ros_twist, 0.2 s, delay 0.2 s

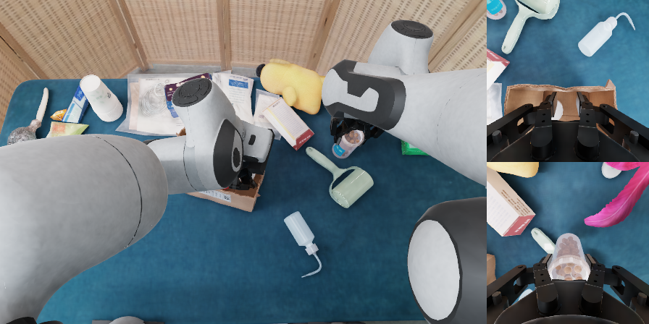R 505 -283 114, -17 2 -98, -3 -100 -2, 48. L 397 -37 119, -10 -34 -94, -96 26 1, 30. Camera 147 -11 853, 36 0 -93, 3 -100 1

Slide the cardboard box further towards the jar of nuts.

right_twist: {linear: {x: -0.036, y: 0.105, z: 0.137}, angular: {x: -0.14, y: 0.07, z: -0.10}}
right_gripper: {position: 0.008}
left_twist: {linear: {x: -0.023, y: 0.165, z: 0.139}, angular: {x: 0.12, y: -0.02, z: 0.05}}
left_gripper: {position: 0.030}
